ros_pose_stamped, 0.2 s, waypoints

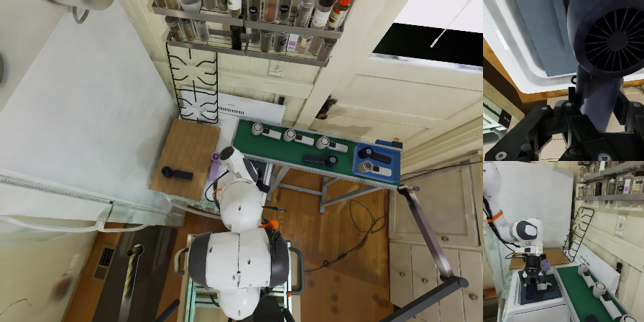R 351 -69 80, -18 -43 -88, 92 -39 0, 39. Camera 132 -7 1152, 31 3 -95, 6 -100 -1
pose: {position: {x: 0.3508, y: -0.0691, z: 0.0796}, orientation: {x: 0.808, y: 0.538, z: -0.200, w: 0.134}}
gripper: {position: 0.0393}

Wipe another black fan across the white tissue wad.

pose: {position: {x: 0.3479, y: -0.0673, z: 0.0625}, orientation: {x: 0.808, y: 0.538, z: -0.203, w: 0.131}}
gripper: {position: 0.0001}
